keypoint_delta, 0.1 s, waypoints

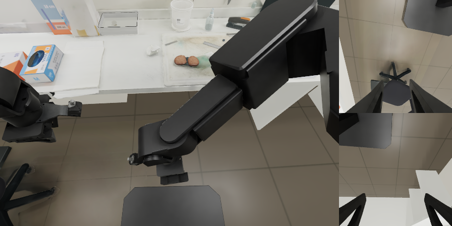R 31 449 106, 37 93 4, -10 0 99, 87. L -301 364 154, -8 100 -1, 23 1 -97, 40. Base. Camera 543, 1 86 51, 100 -1 0

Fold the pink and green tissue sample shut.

R499500499501500496500499505 L500500500501501505503501496 B515500499
